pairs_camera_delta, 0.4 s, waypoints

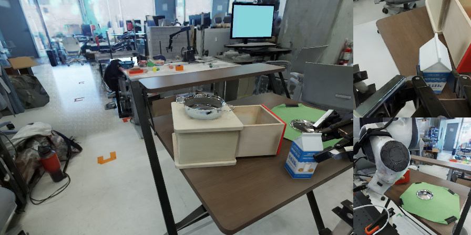R 286 68 370, -81 52 28, 2 -45 89, 37. Camera 300, -2 -89 -46

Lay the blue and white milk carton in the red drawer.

position x=-2 y=-44 z=-19 rotation rx=+0.2 ry=-7.9 rz=-7.8 grip=-37
